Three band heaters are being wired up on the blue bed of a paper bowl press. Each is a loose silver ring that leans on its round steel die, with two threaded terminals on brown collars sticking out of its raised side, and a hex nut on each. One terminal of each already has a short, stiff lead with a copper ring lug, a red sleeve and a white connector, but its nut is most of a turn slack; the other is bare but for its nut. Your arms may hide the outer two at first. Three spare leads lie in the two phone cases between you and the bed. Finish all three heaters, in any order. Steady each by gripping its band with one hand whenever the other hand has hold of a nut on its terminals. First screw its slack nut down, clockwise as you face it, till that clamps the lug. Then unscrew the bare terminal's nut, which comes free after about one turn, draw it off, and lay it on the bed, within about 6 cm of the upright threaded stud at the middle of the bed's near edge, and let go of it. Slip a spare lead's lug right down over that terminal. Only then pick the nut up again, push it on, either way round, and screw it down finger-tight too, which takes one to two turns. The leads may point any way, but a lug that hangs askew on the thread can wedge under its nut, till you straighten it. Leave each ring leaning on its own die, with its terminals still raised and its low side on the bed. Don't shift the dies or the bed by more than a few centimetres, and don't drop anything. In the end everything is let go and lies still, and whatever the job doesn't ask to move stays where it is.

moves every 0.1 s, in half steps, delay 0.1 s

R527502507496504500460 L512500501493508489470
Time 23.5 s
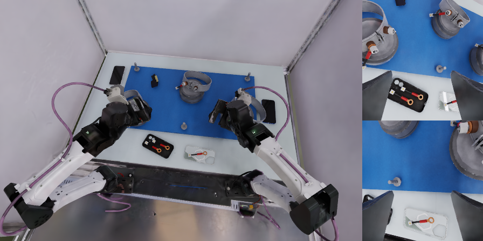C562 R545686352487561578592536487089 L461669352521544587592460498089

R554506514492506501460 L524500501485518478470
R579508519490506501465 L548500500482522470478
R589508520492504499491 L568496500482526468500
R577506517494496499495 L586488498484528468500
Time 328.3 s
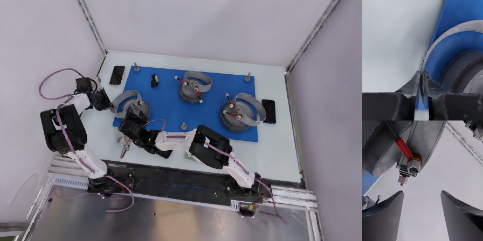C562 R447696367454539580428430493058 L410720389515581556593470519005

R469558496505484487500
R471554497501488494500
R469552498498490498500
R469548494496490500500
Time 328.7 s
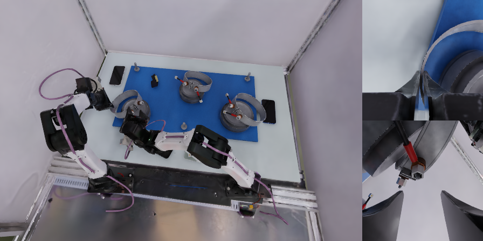C562 R447699368455540580424435490058 L410720389515581556593470519005

R469542492497490504500
R469536492497490504500
R469534490497490506500
R469534490497492506500
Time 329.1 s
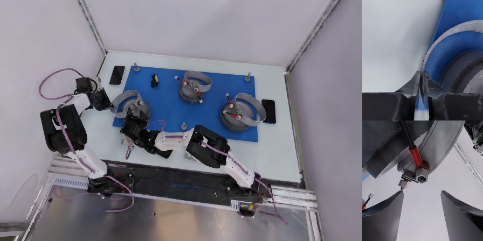C562 R447699368456540580424436490058 L410720389515582556593470520005

R469534490495492507500
R471532491495492507500
R475518489497492506500
R481500490499494508500
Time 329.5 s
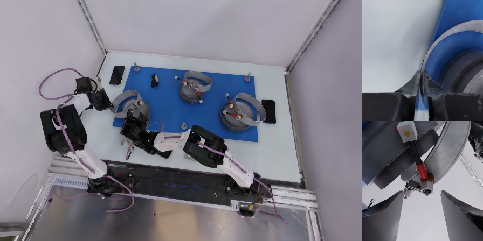C562 R445705368454542578423437489058 L410720389515582556593470520005

R487486493499496508500
R494488497
R498492498
R502496498
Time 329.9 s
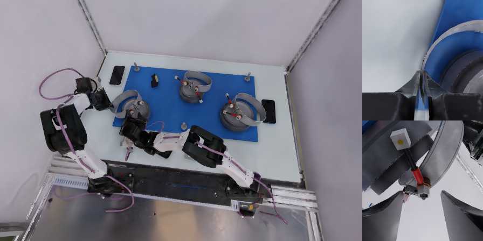C562 R443704368451540578426434488058 L410720389515582556593470520005

R502496500
R502496500
R502496500
R502496500
R502496500
R502496500
R502496500
hold
R502496500
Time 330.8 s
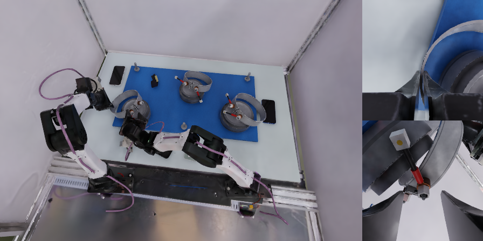C562 R443704368452541577426434488058 L410720389515582556593470520005

R502496500
R502496500
R502494500
R502494500
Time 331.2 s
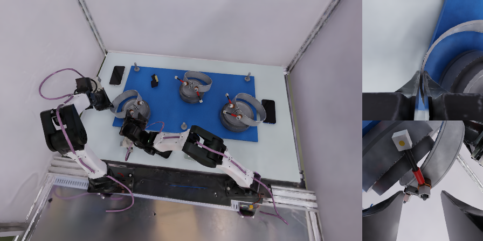C562 R443705368452541577426434489058 L410720389515582556593470520005

R498494496500502502500
R495496491501504506500
R490496487501504508500
R493498489501504508500
R497500494501504506500
hold
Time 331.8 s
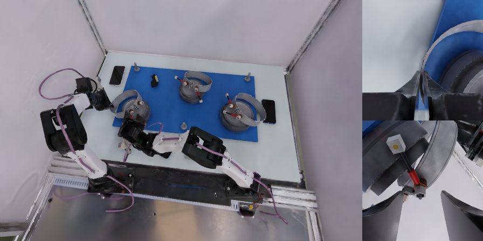C562 R442704366451540577427432489058 L410720389515582556593470520005

R503500506
R503500506
R503500506
R502502504
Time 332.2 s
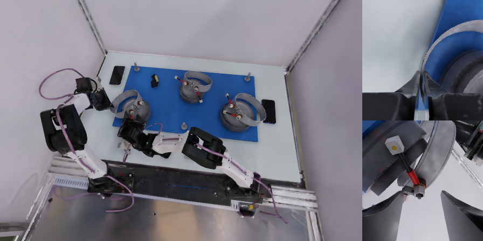C562 R442704366451540577428432489058 L410720389515582556593470520005

hold
R500504502
R500506502
R500508500
